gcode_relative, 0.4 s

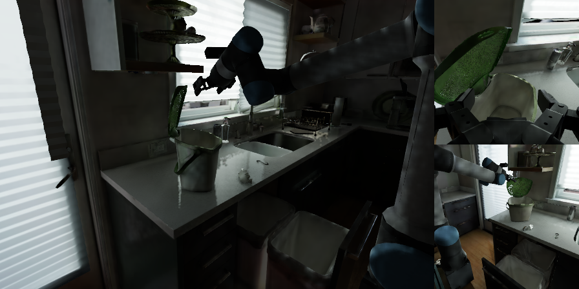R 650 130 420, 84 -15 -53, -14 -99 6, 85. Camera -34 624 479, 75 -59 -30, -62 -79 3

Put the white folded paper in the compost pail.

G91 G1 X25.2 Y-94.2 Z-106.7 A0.0 B21.5 C-2.8 S85.0
